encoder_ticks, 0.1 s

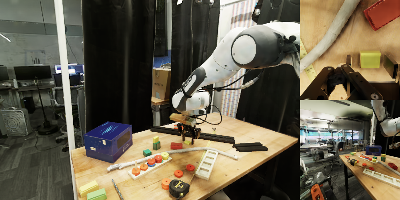R joints -13 32 -12 -105 8 136 60, 587 -261 19, -2 1 -100, 100 1 -2, 53. Camera 134 472 482, 70 -67 -25, -70 -72 -2
1904,2411,1911,849,2144,3597,2732,53

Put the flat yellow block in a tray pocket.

1902,2416,1914,843,2148,3626,2726,52
